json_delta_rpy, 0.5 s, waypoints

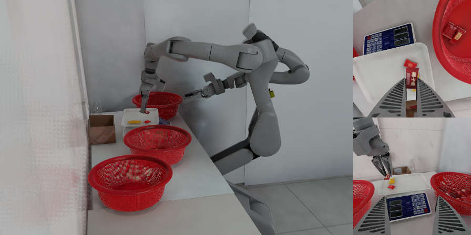R 350 -246 222, 92 3 -38, 3 -100 -1, 119. L 574 -104 188, 22 -13 -97, 3 99 -12, 26. Camera 100 1841 868, 14 -93 -34, -99 -14 0

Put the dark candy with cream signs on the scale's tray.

{"left": {"position": {"x": 14.3, "y": -67.0, "z": -18.2}, "rotation": {"roll": -3.2, "pitch": -2.2, "yaw": 4.3}, "grip": 0.18}}
